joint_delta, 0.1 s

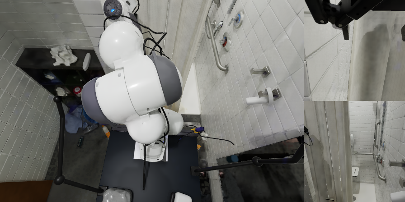R joints -10 -24 29 -144 -12 172 27, 557 191 881, 78 8 -62, 10 -100 0, 82. Camera -223 -5 1390, 46 3 -89, 6 -100 0

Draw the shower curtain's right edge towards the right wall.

R573413450437529466488501
